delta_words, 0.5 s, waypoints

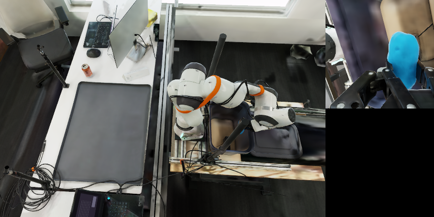R 479 1189 496, -34 91 22, 86 40 -33, 36. Camera 1481, 0 89 46, 100 0 0

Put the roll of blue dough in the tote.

R left 29 down 195 away 75 tipaway 9 ccw 16 tipright 13 close 36
